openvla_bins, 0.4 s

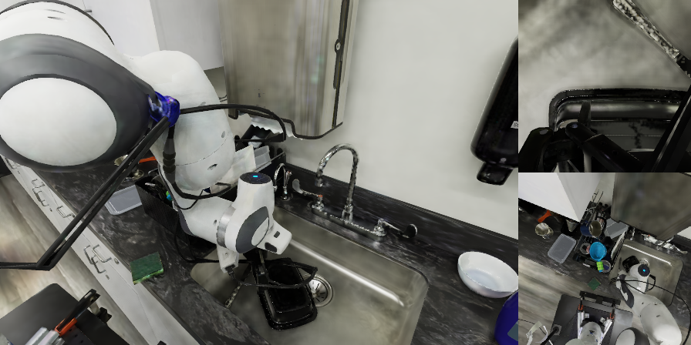R -8 308 761, 0 87 50, -25 -48 84, 87. Camera 742, -4 -86 -51

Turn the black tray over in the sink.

132 159 147 128 127 127 201
